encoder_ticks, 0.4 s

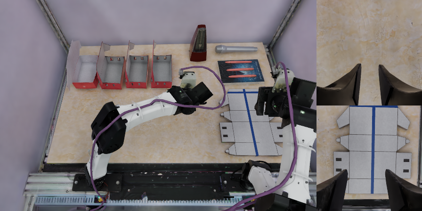R joints -20 51 60 -53 -14 -14, 238 -356 232, 71 0 -70, 0 -100 1, 59. L joints -60 115 98 -46 -36 -49, 304 -59 136, 68 -2 -73, -4 -100 -1, 27. Camera -165 19 969, 49 3 -87, 0 -100 -4
1824,2632,2728,1440,1892,1883,59,1367,3361,3166,1522,1638,1495,27

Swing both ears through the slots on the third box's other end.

1824,2632,2728,1440,1892,1883,59,1337,3304,3138,1485,1595,1450,27
